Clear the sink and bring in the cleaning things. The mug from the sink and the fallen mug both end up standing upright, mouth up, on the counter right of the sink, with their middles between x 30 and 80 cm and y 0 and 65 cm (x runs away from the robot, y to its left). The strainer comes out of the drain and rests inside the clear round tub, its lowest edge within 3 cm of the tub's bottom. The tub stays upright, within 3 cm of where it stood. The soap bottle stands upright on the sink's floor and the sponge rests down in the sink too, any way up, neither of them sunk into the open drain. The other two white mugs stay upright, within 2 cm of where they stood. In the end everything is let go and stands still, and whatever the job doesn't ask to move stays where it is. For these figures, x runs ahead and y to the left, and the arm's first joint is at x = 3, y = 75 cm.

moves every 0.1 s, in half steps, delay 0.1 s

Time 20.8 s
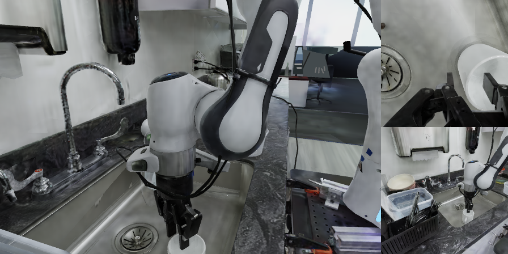C519 R491605357503600496564496423038e563453375

R494506501
R494500501
hold
hold
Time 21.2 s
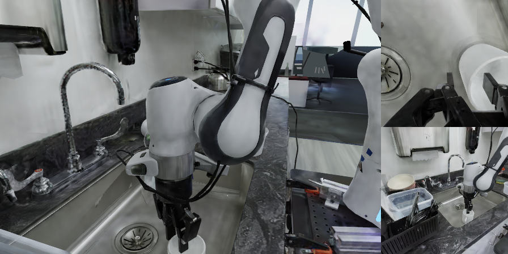C519 R490606357502600496564496423038e562454375

R500502500503500500461
R500502500503500500461
R500502500503502500465
R501502498501502498475
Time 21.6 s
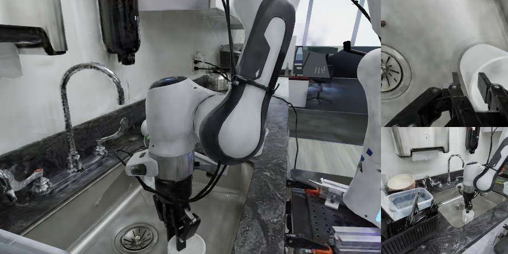C519 R490606357502600497565496424020e562454375

R501502498500504500485
R501502498500502500494
R501502498500502500494
R501502498500502500494
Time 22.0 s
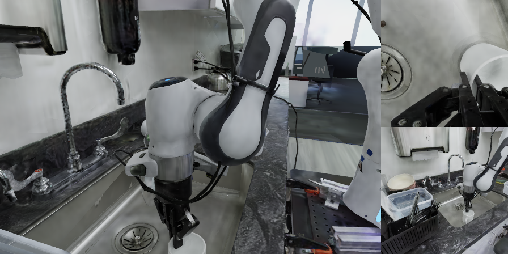C519 R490606357502600497564497424006e562454375

R503484500
R503464500
R511442521499516502494
R523420543499528502494
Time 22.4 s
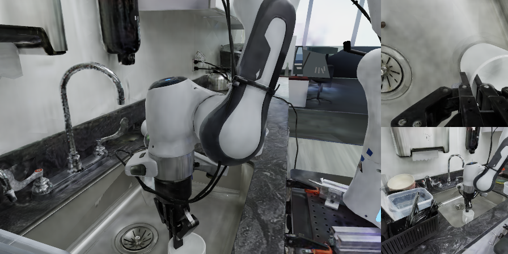C519 R490606357502600498563497422006e563453375

R544396581495552504494
R565380613494572505494
R582374633492584507494
R591374641492590507494
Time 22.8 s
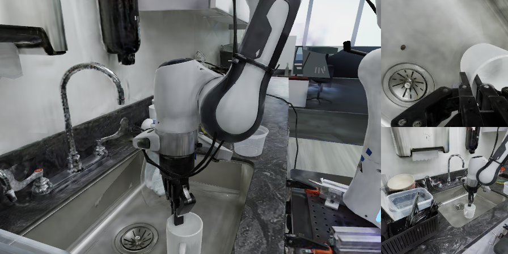C519 R491597369498600497540498409006e571448378

R594380637490592507494
R593386632490592507494
R589392631490594510494
R584398630490594510494
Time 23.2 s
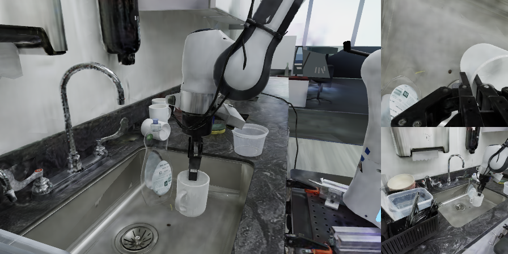C519 R500583392492600497494496400006e588439383

R579402631489594511494
R575406633490592510494
R572410633491592511494
R569414633493592510494
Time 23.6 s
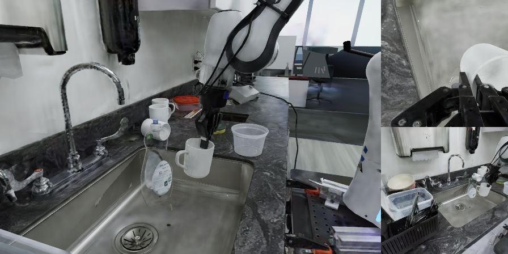C519 R508571415485599499447491416006e604436385

R569420631493592510494
R567426627493592510494
R569432621494592508494
R567436617494592505494
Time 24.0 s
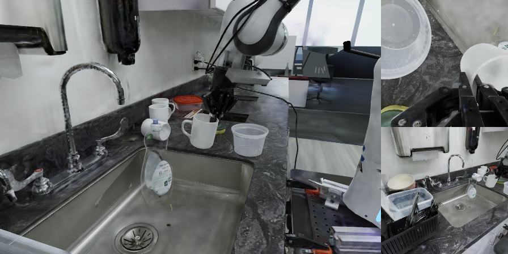C519 R517562437481598505414486452006e613435384

R569444608492592504494
R569448601490592503494
R576460586490592500494
R581468572488592499494
